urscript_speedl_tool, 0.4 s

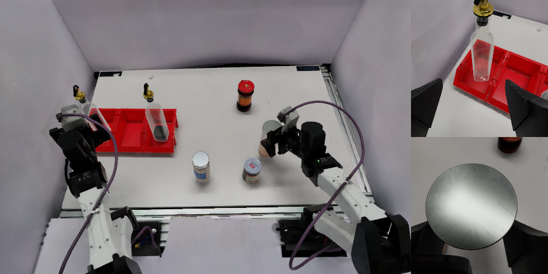R 203 809 494, -52 40 76, 83 2 56, 65. L -412 692 465, -41 18 89, 91 0 41, 85. Camera 952, -3 85 52, 100 4 0

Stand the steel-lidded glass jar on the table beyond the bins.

speedl(in_tool([0.001, 0.001, 0.000, 0.00, 0.00, 0.01]), a=5) # right
rq_move(185) # right
speedl(in_tool([0.000, 0.000, 0.000, 0.00, 0.00, 0.00]), a=5) # left
rq_move(1) # left
